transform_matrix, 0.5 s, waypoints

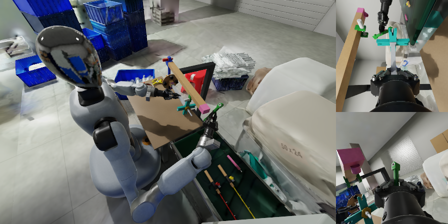R 578 -263 685, 78 61 15, 61 -66 -45, 18. L 511 19 618, 78 -62 -9, -10 2 -100, 18. Camera 75 -585 1304, 32 57 -76, 87 -49 0
right matrix: 0.176 0.606 0.775 0.578 -0.442 -0.655 0.613 -0.263 0.880 -0.450 0.152 0.685; gripper: 0.018
left matrix: -0.621 -0.096 0.778 0.511 -0.783 0.017 -0.622 0.019 0.047 -0.995 -0.086 0.618; gripper: 0.018

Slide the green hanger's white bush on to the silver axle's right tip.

right matrix: -0.387 0.591 0.707 0.476 -0.311 -0.806 0.504 -0.212 0.868 -0.025 0.496 0.689; gripper: 0.000
left matrix: -0.620 -0.097 0.779 0.511 -0.783 0.018 -0.622 0.019 0.046 -0.995 -0.087 0.618; gripper: 0.000
